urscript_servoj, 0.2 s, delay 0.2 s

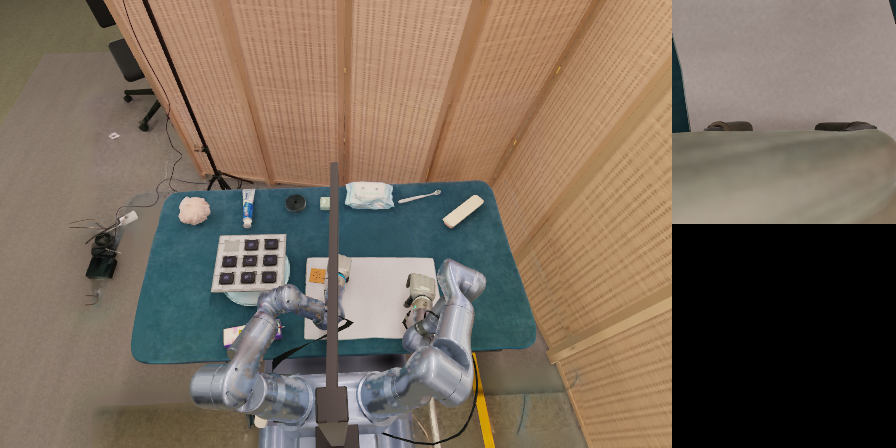R joints 63 -89 -15 -118 -5 100 -12, 337 -251 83, 12 46 -88, 97 -25 0, 56, tips -21 88 126, -35 133 145, -32 80 87, -47 77 77, -62 78 66. L joints -96 -122 -6 -53 -15 59 54, 444 -37 15, -1 -12 -99, 97 -25 2, 47, tips 1 87 125, 17 129 143, 24 77 98, 36 78 78, 52 78 69. Camera -129 -8 1287, 53 -1 -85, -3 -100 -1
servoj([1.1009, -1.5577, -0.2556, -2.0671, -0.0919, 1.7410, -0.2128]) # right
rq_move(115) # right
set_thumb([-0.021, 0.088, 0.126]) # right
set_index([-0.035, 0.133, 0.145]) # right
set_middle([-0.032, 0.080, 0.087]) # right
set_ring([-0.047, 0.077, 0.077]) # right
set_little([-0.062, 0.078, 0.066]) # right
servoj([-1.6771, -2.1246, -0.1116, -0.9323, -0.2684, 1.0311, 0.9366]) # left
rq_move(131) # left
set_thumb([0.001, 0.087, 0.125]) # left
set_index([0.017, 0.129, 0.143]) # left
set_middle([0.024, 0.077, 0.098]) # left
set_ring([0.036, 0.078, 0.078]) # left
set_little([0.052, 0.078, 0.069]) # left

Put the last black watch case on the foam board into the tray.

rq_move(105) # right
set_thumb([-0.021, 0.089, 0.125]) # right
set_index([-0.035, 0.132, 0.145]) # right
servoj([-1.6766, -2.1217, -0.1121, -0.9424, -0.2683, 1.0383, 0.9336]) # left
rq_move(140) # left
set_thumb([0.001, 0.087, 0.124]) # left
set_index([0.017, 0.130, 0.143]) # left
